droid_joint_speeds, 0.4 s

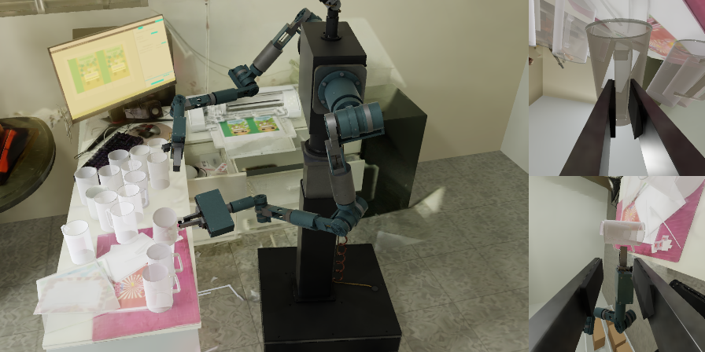R joints -50 89 53 -61 83 64 7, 570 88 219, 1 90 -43, 18 -42 -89, 30. L joints -76 -94 133 -81 108 68 51, 548 266 107, 93 37 -3, -35 86 -38, 11. Torso joints 140. Base. Camera 361 1636 1222, -5 -82 -56, -100 6 0

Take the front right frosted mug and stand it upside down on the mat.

[0.00, 0.00, 0.00, 0.00, 0.00, 0.00, 0.00, 0.63, -0.06, -0.09, -0.06, 0.14, 0.02, 0.11, 0.56, 1.00, 0.000, 0.000, 0.000, 0.000]
